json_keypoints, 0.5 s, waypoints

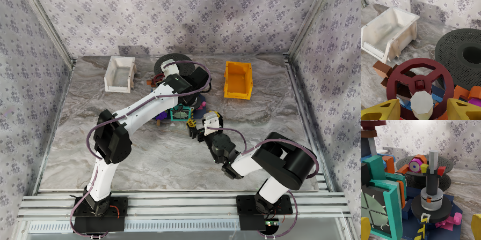R 305 -78 143, 93 35 -7, 35 -94 1, 79. L 418 58 224, 75 44 -49, 50 -87 -3, 34. Camera -161 -6 947, 49 1 -87, -1 -100 -1
{"right": {"points": [192.8, -120.0, 151.1, 287.5, -31.6, 142.0, 322.4, -124.3, 143.5]}, "left": {"points": [327.9, 4.7, 282.7, 431.2, 34.6, 222.9, 404.4, 81.4, 224.4]}}

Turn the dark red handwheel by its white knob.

{"right": {"points": [192.9, -120.1, 151.5, 287.3, -31.4, 142.2, 322.5, -124.5, 143.7]}, "left": {"points": [329.1, 7.6, 283.3, 432.2, 36.3, 222.8, 405.7, 82.6, 223.3]}}
